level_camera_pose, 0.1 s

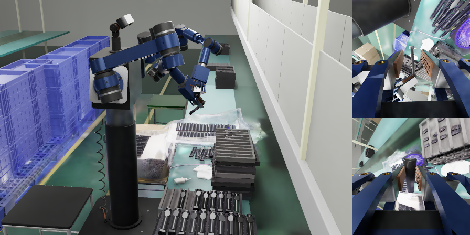R 124 585 1807, 52 73 44, -17 59 -79, 20. L 94 592 1916, -25 81 -52, 89 41 21, 34. Camera 928, 0 34 94, 100 0 0
R531646702552573544483559421020 L524648729475581448589541521034

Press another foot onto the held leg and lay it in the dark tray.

R534657689544581538467554423000 L524648729475581448589541521036
